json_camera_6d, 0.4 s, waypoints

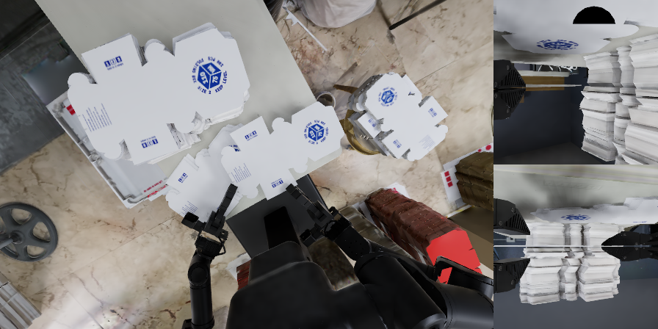R 147 75 745, -74 -66 -16, 0 24 -97, 31. L -48 82 748, 44 -87 -21, 0 23 -97, 1. Camera 781, 0 24 -97
{"right": {"position": [0.147, 0.075, 0.745], "rotation": [-0.675, 0.717, 0.174, 0.001, 0.236, -0.972], "gripper": 0.031}, "left": {"position": [-0.048, 0.082, 0.748], "rotation": [-0.897, -0.431, -0.102, -0.002, 0.234, -0.972], "gripper": 0.001}}

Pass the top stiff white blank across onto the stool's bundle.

{"right": {"position": [0.147, 0.075, 0.745], "rotation": [-0.677, 0.716, 0.173, 0.001, 0.236, -0.972], "gripper": 0.030}, "left": {"position": [-0.034, 0.070, 0.745], "rotation": [-0.892, -0.439, -0.105, -0.002, 0.235, -0.972], "gripper": 0.000}}
